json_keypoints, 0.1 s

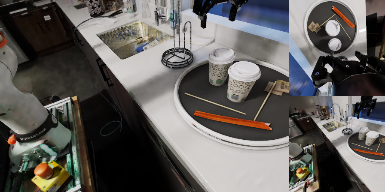R 653 -93 259, 0 0 -100, -98 18 0, 85. Camera 278 -488 473, 18 71 -68, 91 -38 -16
{"arm": {"points": [653.3, -93.2, 379.2, 704.7, -102.1, 259.0, 601.1, -83.4, 259.4]}}

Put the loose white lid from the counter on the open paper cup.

{"done": true}
